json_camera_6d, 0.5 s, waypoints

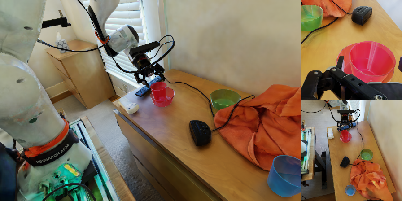R 31 -81 712, 52 76 -38, -84 41 -34, 89. Camera 464, -15 -78 -61
{"arm": {"position": [0.031, -0.081, 0.712], "rotation": [0.106, -0.499, -0.860, -0.845, 0.411, -0.343], "gripper": 0.089}}

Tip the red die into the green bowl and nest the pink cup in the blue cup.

{"arm": {"position": [0.040, -0.064, 0.702], "rotation": [0.117, -0.479, -0.870, -0.840, 0.419, -0.344], "gripper": 0.089}}
